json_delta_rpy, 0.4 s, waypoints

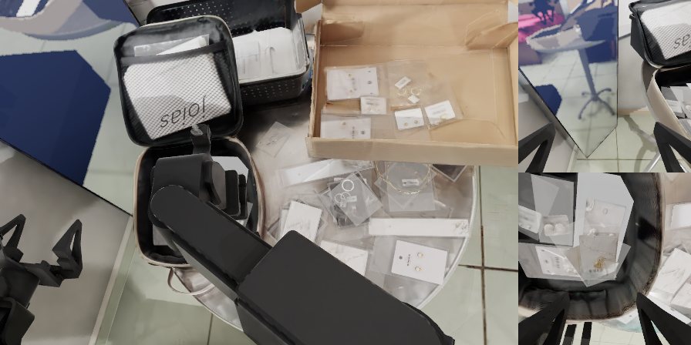R 504 -35 101, 1 -1 -100, 20 -98 1, 69. L 443 239 117, 93 3 -38, 3 -100 -1, 99. Camera 378 -206 750, 28 16 -95, 14 -98 -13

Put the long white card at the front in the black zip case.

{"right": {"position": {"x": -63.0, "y": -103.1, "z": 0.3}, "rotation": {"roll": -0.5, "pitch": 1.0, "yaw": 28.4}}}
